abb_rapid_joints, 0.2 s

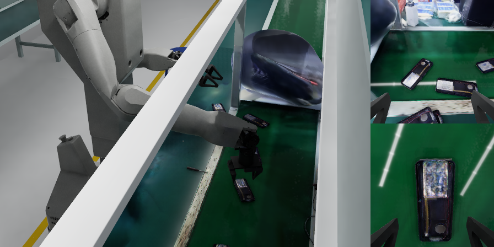R joints -45 -30 56 52 31 13 74, 676 -256 61, -6 12 -99, 89 45 0, 76. L joints -31 3 3 -125 5 26 1, 442 244 208, 93 -1 -38, 0 -100 3, 89. Torso joints -189. Base. Head 0 66. Camera 900 -1669 1150, -26 82 -51, 95 31 0
T_ROB_R: MoveAbsJ [-45.3,-29.8,55.6,52.1,31.0,13.0,74.4], vmax, fine, tool0;
T_ROB_R: g_MoveTo 76.3;
T_ROB_L: MoveAbsJ [-31.4,3.0,2.9,-124.6,5.2,25.5,0.9], vmax, fine, tool0;
T_ROB_L: g_MoveTo 88.9;
Set_torso [-189.3];
Set_base [0.0,0.0,0.0];
Set_head [0.0,66.2];

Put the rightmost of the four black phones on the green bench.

T_ROB_R: MoveAbsJ [-45.3,-28.0,56.4,47.1,32.0,15.3,71.5], vmax, fine, tool0;
T_ROB_R: g_MoveTo 76.5;
